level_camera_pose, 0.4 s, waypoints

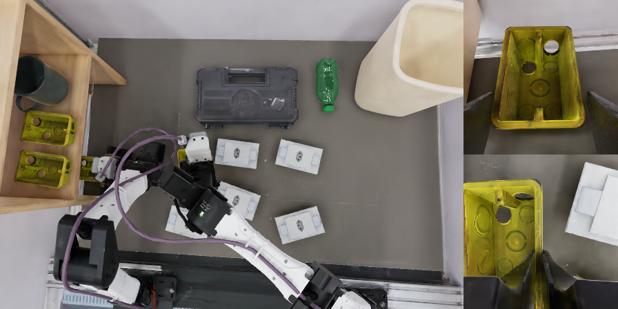R -126 761 50, -12 78 61, 99 5 13, 7. L -439 816 48, -98 13 12, 12 0 99, 85. Camera 861, -6 99 11, 100 6 0
R468690263488578561599505513007 L390704262402513512512500599085

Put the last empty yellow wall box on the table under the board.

R472681258483583553593496537000 L390704262402513512512499599084
